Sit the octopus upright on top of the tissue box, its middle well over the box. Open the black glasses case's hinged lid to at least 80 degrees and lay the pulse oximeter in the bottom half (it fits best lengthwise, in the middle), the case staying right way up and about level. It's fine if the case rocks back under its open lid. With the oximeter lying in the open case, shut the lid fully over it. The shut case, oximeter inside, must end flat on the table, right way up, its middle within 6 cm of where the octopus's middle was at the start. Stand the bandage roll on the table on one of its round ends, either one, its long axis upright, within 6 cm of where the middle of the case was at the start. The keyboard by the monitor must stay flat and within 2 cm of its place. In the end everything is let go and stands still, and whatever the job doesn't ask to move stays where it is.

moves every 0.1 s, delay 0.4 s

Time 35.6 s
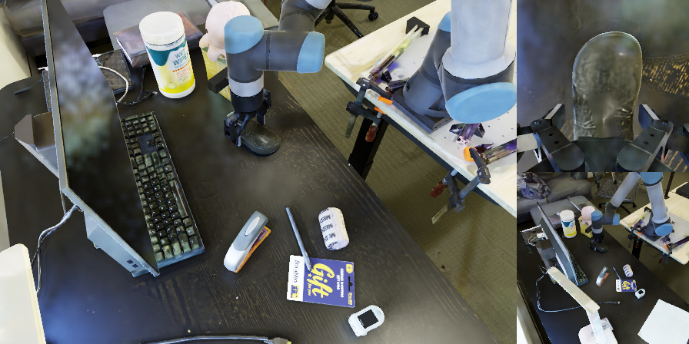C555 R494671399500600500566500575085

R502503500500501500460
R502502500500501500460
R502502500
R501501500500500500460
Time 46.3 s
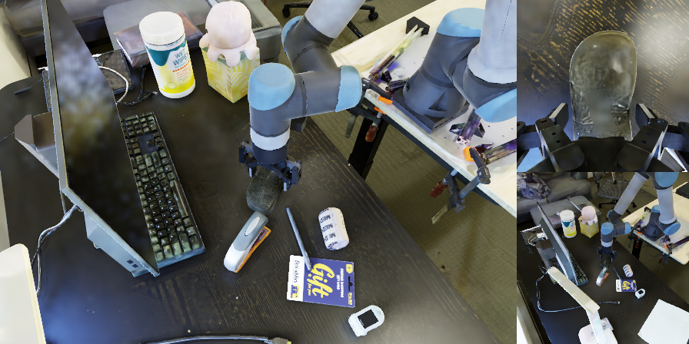C555 R506669362500600500589500453078

R500501500500500500460
R500501500500500500460
hold
R501501500500500499460
R502498500500500499460
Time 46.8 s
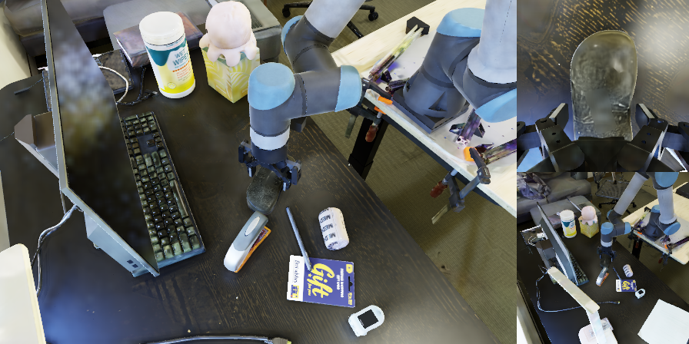C555 R505669362500600500589500453078

R502498500500500499460
R502498501500500499460
R502499500
R501499500
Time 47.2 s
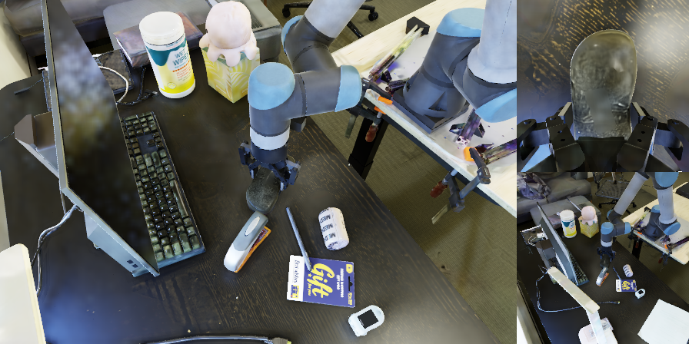C555 R505669362500600500589500453064

hold
hold
R500495501496500493490
R498492501493500487490
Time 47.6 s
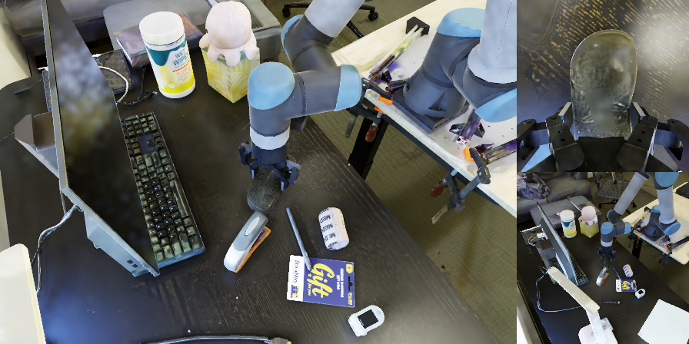C555 R506669362500600500589500454064

R497489502489500480490
R496487502487500476490
R495487502486500474490
R495489502485500472490
R495491503485500472490
R494493503485501471490
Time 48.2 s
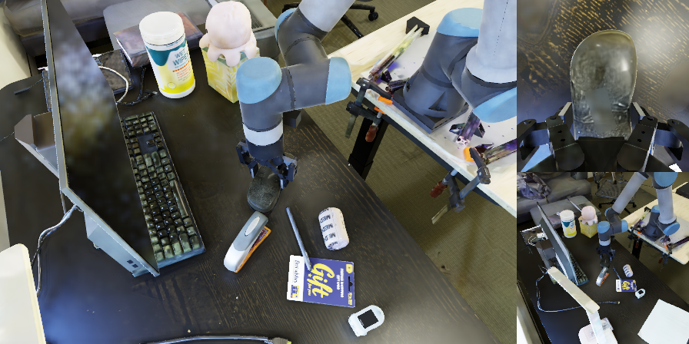C555 R506668362510599495588489454064

R494494504485501471490
R494495504485501471490
R493496504485500471490
R493497504485500471490
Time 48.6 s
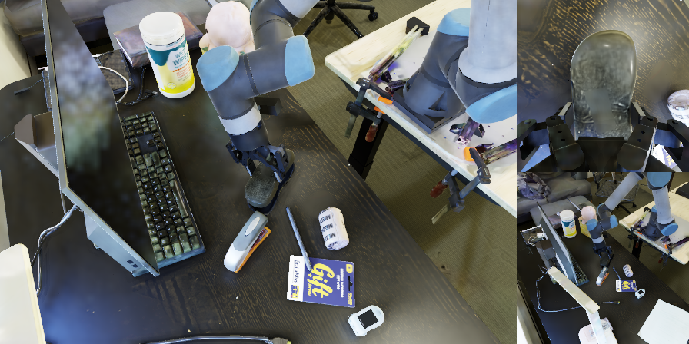C555 R504664363531594484583465457064

R493497504485500471490
R492498504485500471490
R492499504485500471490
R492500504485500471490
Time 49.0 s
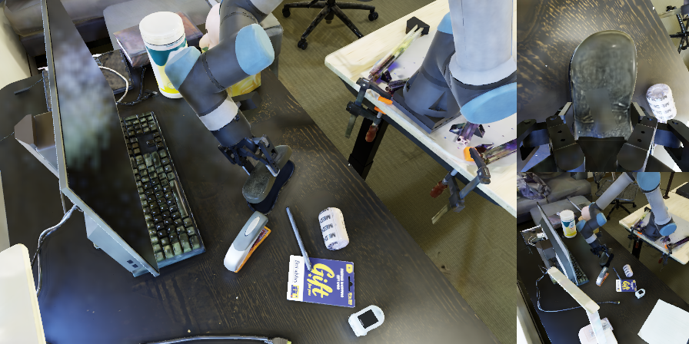C555 R503663364552581473571441463064

R494501503489500478490
R496501502492501485490
R498502501496501492521
R499502501498501496521
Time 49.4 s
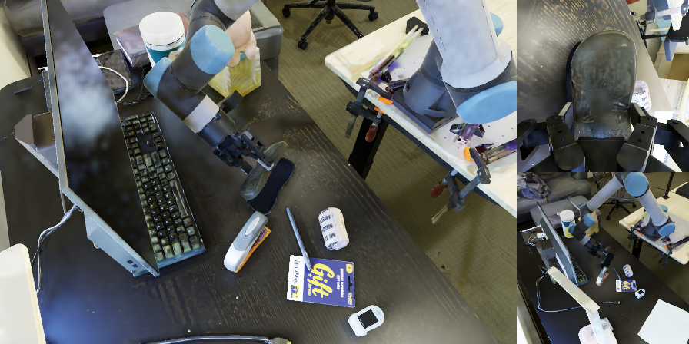C555 R501662365570562464555421471064

R500503501499500498521
R500503500499500499521
R501503500500500499521
R501502500500500499506
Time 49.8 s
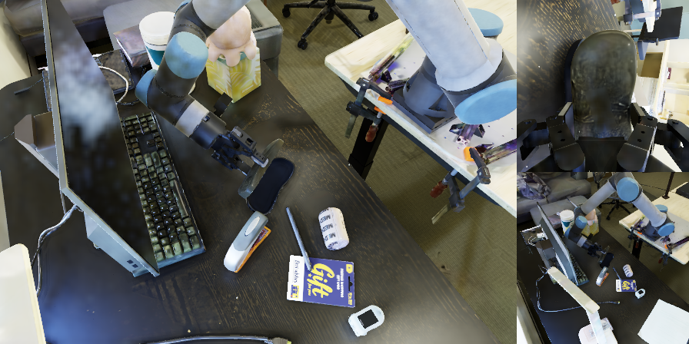C555 R500661365577548459543412478064

hold
hold
hold
hold
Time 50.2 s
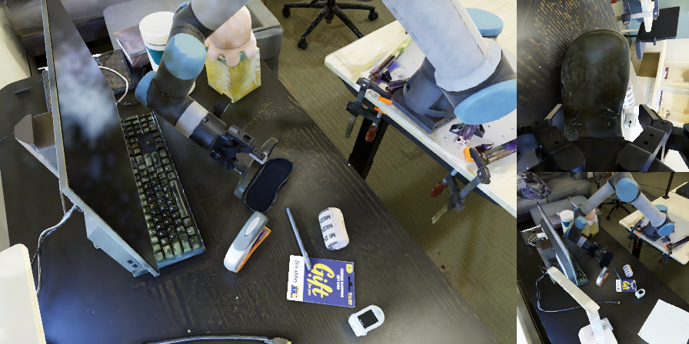C555 R500662365578547459542412478085

hold
hold
hold
R499500500504500507500
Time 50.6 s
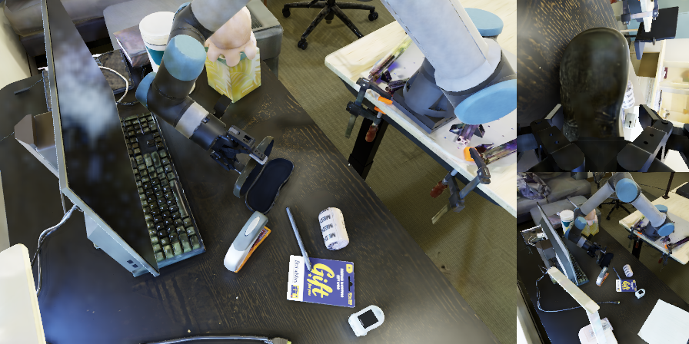C555 R500662365578546459541411478085

R499500500507500514500
R499500500510500521500
R499500500513500525500
R498500500514500528500
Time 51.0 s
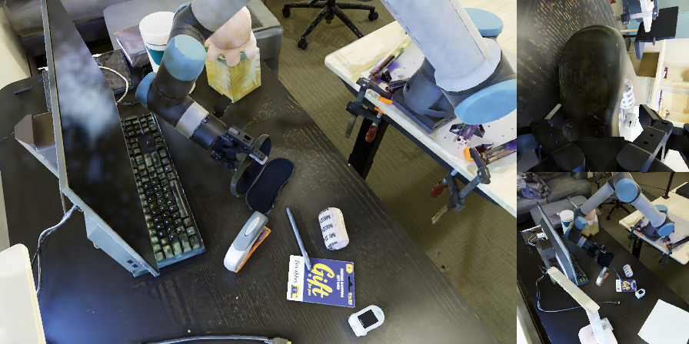C555 R500662365578547459541412478085

R498500500515500529500
R497499500515500529500
R497498501515500529500
R496498501515499529500
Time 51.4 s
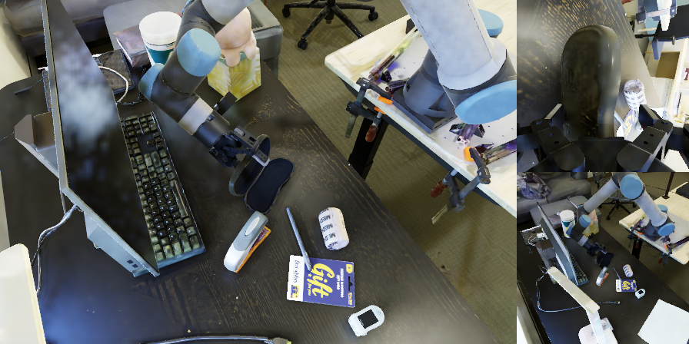C555 R500663365571560463553420471085

R495497502514499529500
R492496503514499529500
R490495504514500529500
R487495506515500529500
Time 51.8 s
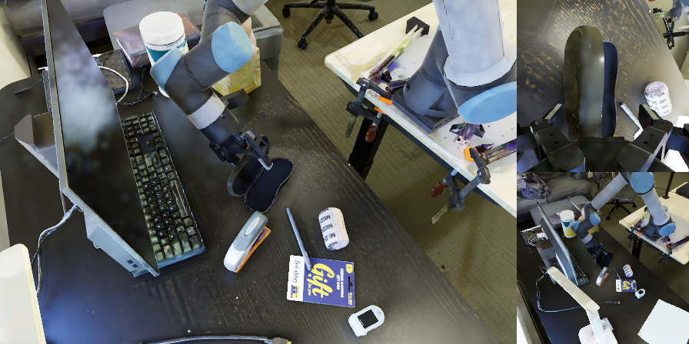C555 R499663366554579472570439462085

R485494507515500529500
R483493508515500529500
R481492509515500529500
R481491509511500523500
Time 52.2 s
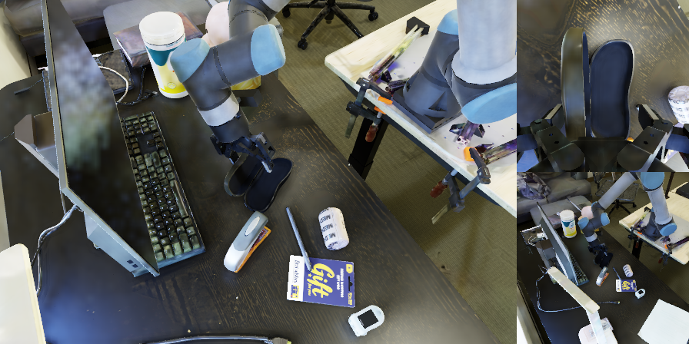C555 R497663367534593483582462457085

R481490509507500516500
R486486506504500509500
R491482504502500505500
R495478502
